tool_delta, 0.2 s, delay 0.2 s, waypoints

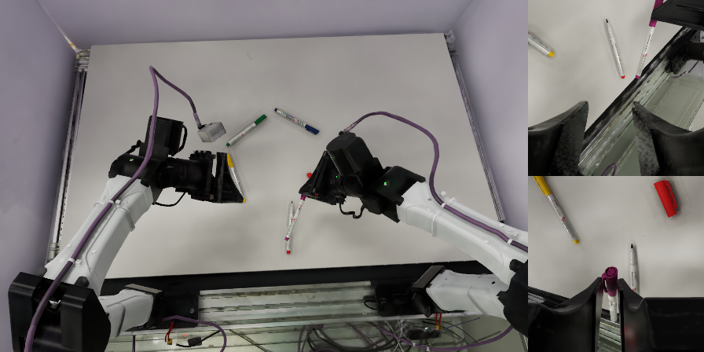R 105 778 263, -44 80 41, 83 54 -17, 13. L -68 734 237, 74 65 16, 66 -68 -32, 48. Camera 884, 1 93 36, 100 -1 0

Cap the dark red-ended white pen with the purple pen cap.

R506516496484490444487 L499499484496501498499
